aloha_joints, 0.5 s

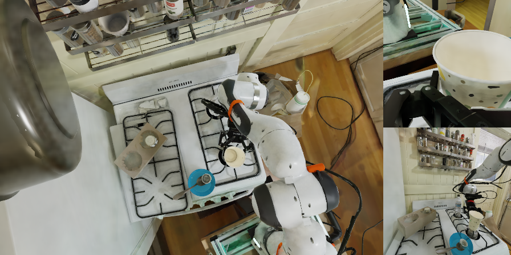R joints -3 39 -11 -97 24 67 9, 402 16 127, -79 50 -35, 53 85 2, 78. Camera 474 177 1232, 10 -5 -99, -42 -91 0
[-0.052, 0.687, -0.185, -1.691, 0.426, 1.169, 0.151, 0.90]

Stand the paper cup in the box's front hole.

[-0.035, 0.471, -0.210, -1.847, 0.683, 1.192, 0.412, 0.90]
